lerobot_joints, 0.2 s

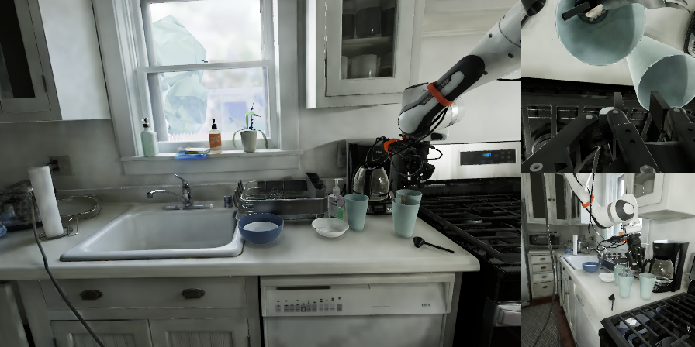R joints -6 12 -17 -114 -12 134 98, 568 -273 184, 4 -25 -97, 92 -36 14, 31. Camera 45 663 452, 85 -47 -22, -49 -87 -4
{"j1.pos": -5.8, "j2.pos": 12.5, "j3.pos": -17.0, "j4.pos": -114.3, "j5.pos": -12.2, "j6.pos": 133.9, "j7.pos": 98.2, "grip.pos": 35}

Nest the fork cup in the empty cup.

{"j1.pos": -6.2, "j2.pos": 15.2, "j3.pos": -17.1, "j4.pos": -112.1, "j5.pos": -14.2, "j6.pos": 134.4, "j7.pos": 94.6, "grip.pos": 34}
